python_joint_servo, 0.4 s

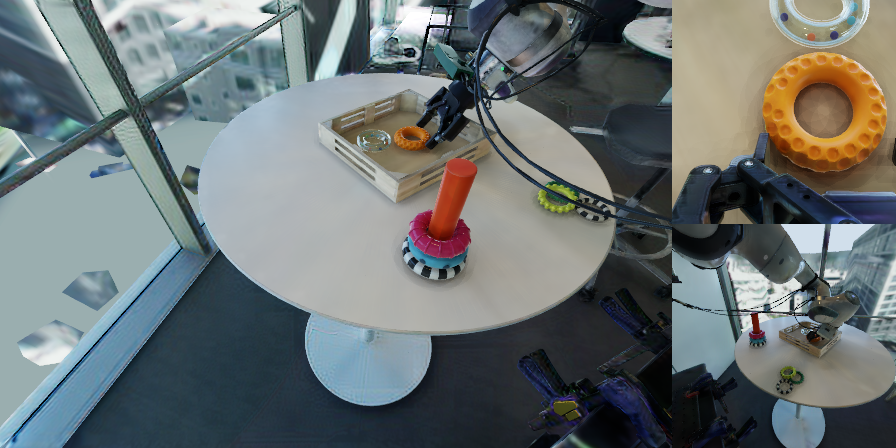R joints -8 55 -3 -74 50 129 74, 781 -27 16, 25 52 -82, 90 -43 1, 88. Camera 267 492 453, 60 -32 -73, -48 -88 -2
arm.servo_j([-0.131, 0.967, -0.058, -1.300, 0.866, 2.255, 1.291])
arm.gripper.move(0.088)

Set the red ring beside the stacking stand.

arm.servo_j([-0.131, 0.950, -0.062, -1.322, 0.858, 2.240, 1.293])
